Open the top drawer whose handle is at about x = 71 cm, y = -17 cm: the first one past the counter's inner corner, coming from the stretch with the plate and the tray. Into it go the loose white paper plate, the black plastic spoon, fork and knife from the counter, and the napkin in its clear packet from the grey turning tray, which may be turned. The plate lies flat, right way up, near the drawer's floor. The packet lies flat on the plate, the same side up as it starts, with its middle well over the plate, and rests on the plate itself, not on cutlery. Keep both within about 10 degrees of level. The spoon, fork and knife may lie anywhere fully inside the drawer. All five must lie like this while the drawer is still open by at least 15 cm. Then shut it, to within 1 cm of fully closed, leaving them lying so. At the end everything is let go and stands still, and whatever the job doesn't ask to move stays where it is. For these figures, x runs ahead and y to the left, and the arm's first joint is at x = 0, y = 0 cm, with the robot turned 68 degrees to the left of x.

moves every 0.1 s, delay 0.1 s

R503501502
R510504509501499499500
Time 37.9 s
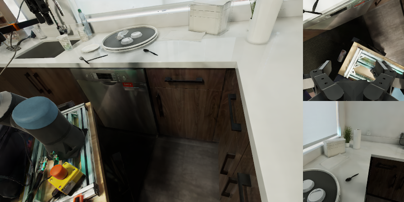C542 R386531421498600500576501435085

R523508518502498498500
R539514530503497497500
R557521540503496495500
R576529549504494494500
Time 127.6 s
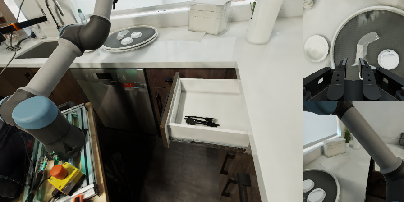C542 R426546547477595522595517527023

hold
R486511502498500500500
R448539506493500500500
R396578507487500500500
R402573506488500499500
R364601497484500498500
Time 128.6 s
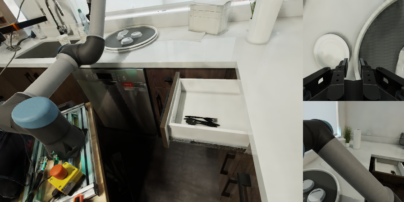C542 R386576548478597506595520524023

R419561476491500496500
R429554475492500496500
R452536482495500497500
R470522487497500498500
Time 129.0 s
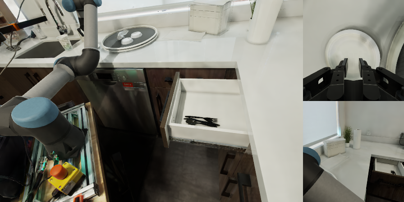C542 R364592543481598498596519522023

R484512492
R493506496
R497503497
R499501498
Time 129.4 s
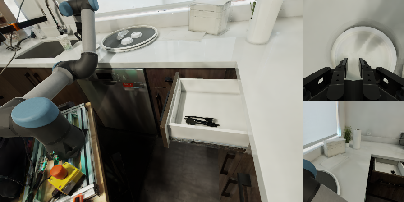C542 R359596540482598496596518522023

hold
hold
hold
hold
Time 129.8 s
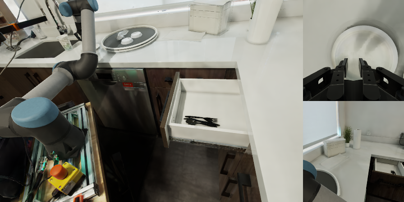C542 R359596540483598496596518522023

hold
R498505500500500500477
R496511499500501500477
R494515499500501500477
R492519498
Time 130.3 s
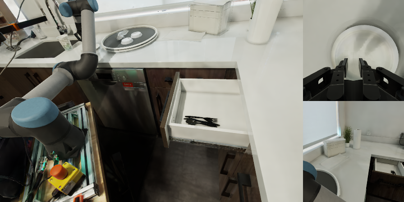C542 R358597540483598496596518521019

R490520498500500500485
R488516498
R486512498
R483508497
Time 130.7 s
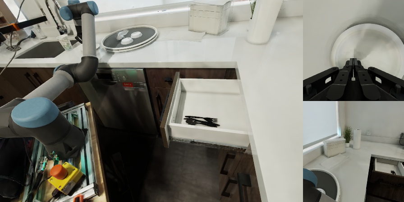C542 R356602539483598496596518521002

R480504496
R478502496
R477501496
R476501495
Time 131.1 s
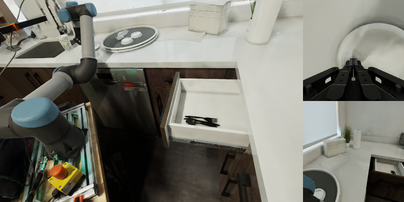C542 R352603538483598495596518521002

R475501495
R479500496
R478500496
R478500496
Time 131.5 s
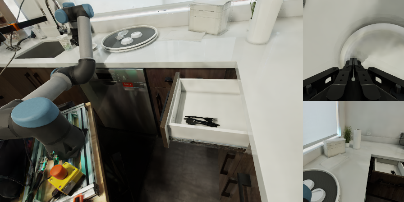C542 R346603537483598496596518521002

R477500496
R476500496
R475500495
R475500495
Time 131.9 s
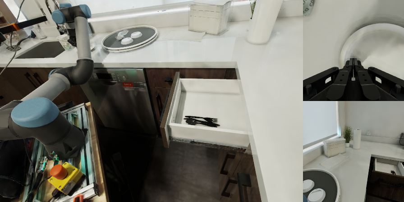C542 R341603536483598495596517521002

R478500496
R478500496
R478500496
R477500496
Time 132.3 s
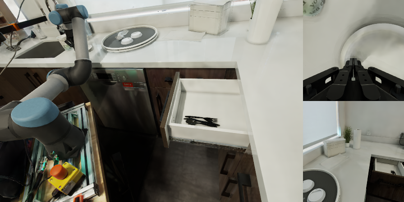C542 R336603535483598495596517521002

R476500496
R475500495
R475500495
R478500496
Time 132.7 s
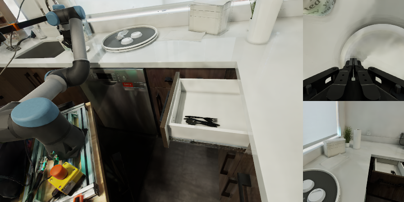C542 R330603533483598496596517521002

R480500497
R482500497
R489495499
R496490500
